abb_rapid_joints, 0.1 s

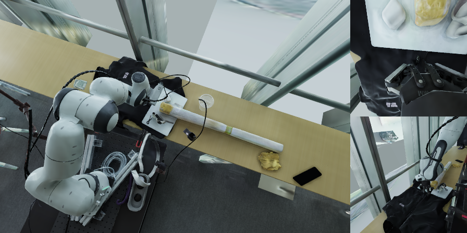R joints -3 51 0 -110 1 162 -93, 585 -28 40, -1 0 -100, -100 2 1, 31. Camera 229 -366 1270, 25 9 -96, 36 -93 0
MoveAbsJ [-3.2,51.0,0.4,-109.8,0.6,161.6,-93.0], vmax, fine, tool0;
g_MoveTo 31.4;

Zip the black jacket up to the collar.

MoveAbsJ [-3.2,51.5,0.4,-109.0,0.6,161.3,-93.0], vmax, fine, tool0;
g_MoveTo 0.0;
